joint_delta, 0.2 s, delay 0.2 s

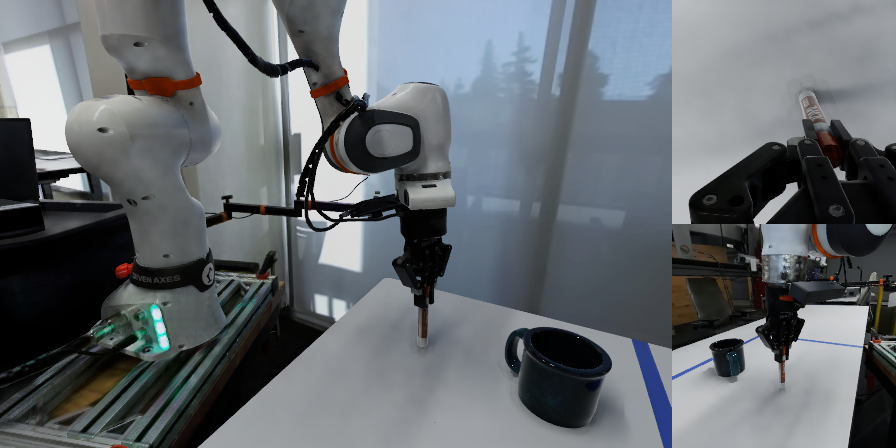R joints -2 1 12 -155 -16 161 64, 415 69 97, 8 -7 -99, 64 77 0, 18. Camera 357 -493 399, -16 94 -30, 99 17 0

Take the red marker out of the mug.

R498521498507488510511532
